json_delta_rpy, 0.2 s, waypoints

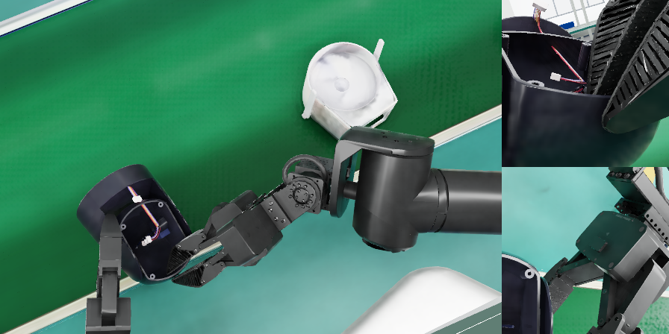R 299 111 181, -3 80 -60, 96 18 20, 8. L 395 172 187, 91 -30 -30, -19 34 -92, 82. Camera 183 50 1055, 23 -11 -97, -42 -91 0

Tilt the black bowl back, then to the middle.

{"right": {"position": {"x": 0.9, "y": -1.4, "z": -12.2}, "rotation": {"roll": -0.3, "pitch": -10.4, "yaw": -1.9}, "grip": 0.00}, "left": {"position": {"x": -2.6, "y": 0.3, "z": -5.1}, "rotation": {"roll": -5.3, "pitch": 6.8, "yaw": 4.7}, "grip": 0.44}}
